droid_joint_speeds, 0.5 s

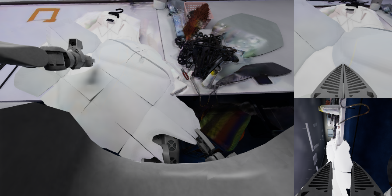R joints -129 -19 7 -81 83 -19 63, 39 -227 19, 89 44 -14, -13 -6 -99, 58. L joints -38 71 154 -108 -105 -8 26, 476 376 114, 71 1 -70, 1 -100 0, 0. Base. Head 0 60. Camera -110 26 653, 50 1 -87, 0 -100 -1

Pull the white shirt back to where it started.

[-0.06, 0.00, 0.02, -0.09, 0.01, 0.00, -0.03, 0.57, 0.00, 0.00, 0.00, 0.00, 0.00, 0.00, 0.00, 1.00, 0.000, 0.000, 0.000, 0.00, 0.00]
